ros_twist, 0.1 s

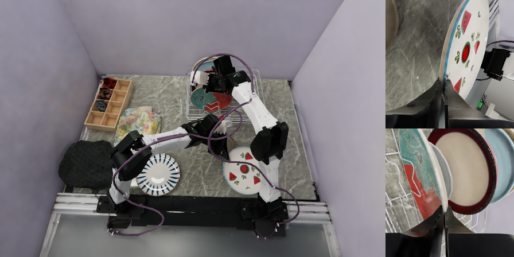R 509 -80 217, 52 39 -76, 84 -6 54, 6. L 202 -142 123, -9 -79 -61, -37 -55 75, 8. Camera -126 11 985, 47 0 -88, 3 -100 2

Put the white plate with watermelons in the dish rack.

right_twist: {linear: {x: 0.057, y: 0.089, z: 0.227}, angular: {x: 0.34, y: -0.72, z: 0.20}}
right_gripper: {position: 0.022}
left_twist: {linear: {x: -0.006, y: 0.001, z: 0.000}, angular: {x: -0.04, y: 0.05, z: 0.01}}
left_gripper: {position: 0.000}
